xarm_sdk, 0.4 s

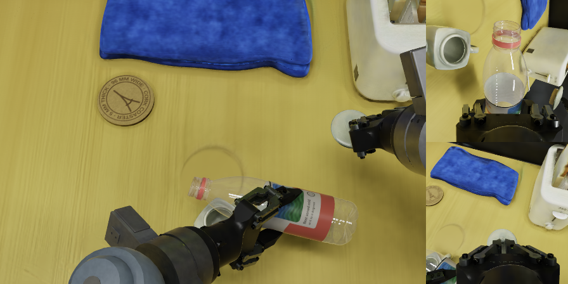R 463 -121 209, 47 18 -87, 34 -94 -1, 8. L 370 -46 131, 51 -64 -57, 58 -23 78, 60. Camera 115 42 932, 40 2 -92, 5 -100 0
right.set_servo_cartesian([463.1, -121.2, 208.9, -179.6, -30.1, 20.0])
right.set_gripper_position(62)
left.set_servo_cartesian([369.8, -45.9, 131.5, 126.4, 14.9, 48.9])
left.set_gripper_position(491)

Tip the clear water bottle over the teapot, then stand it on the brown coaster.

right.set_servo_cartesian([462.9, -121.5, 208.6, -179.6, -30.1, 20.0])
right.set_gripper_position(0)
left.set_servo_cartesian([369.7, -67.4, 115.0, 129.7, 20.6, 56.4])
left.set_gripper_position(406)
